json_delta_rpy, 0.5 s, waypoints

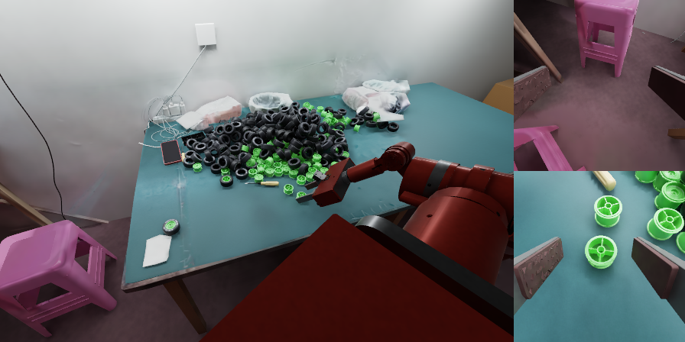R 372 -506 40, 62 17 -77, 26 -97 0, 66. L 548 410 -123, 76 2 -65, 2 -100 -1, 94. Base. Head -42 42. Camera 96 -39 611, 55 -49 -67, -67 -74 0

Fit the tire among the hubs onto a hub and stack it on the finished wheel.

{"right": {"position": {"x": -5.9, "y": -21.6, "z": 40.0}, "rotation": {"roll": 18.5, "pitch": 7.6, "yaw": -22.6}}, "left": {"position": {"x": -0.3, "y": 0.8, "z": -1.1}, "rotation": {"roll": 0.0, "pitch": -0.4, "yaw": -0.1}}, "head": {"pan": 0.0, "tilt": -0.1}}
